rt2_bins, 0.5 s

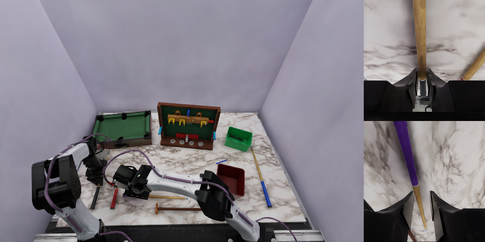R 197 154 51, 23 27 -94, 97 -17 18, 32. L 258 395 18, -2 1 -100, 3 -100 -1, 13. Camera -96 -5 840, 68 -2 -73, -2 -100 1

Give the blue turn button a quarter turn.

0 154 108 154 169 95 78 162 128 128 128 128 128 128 255
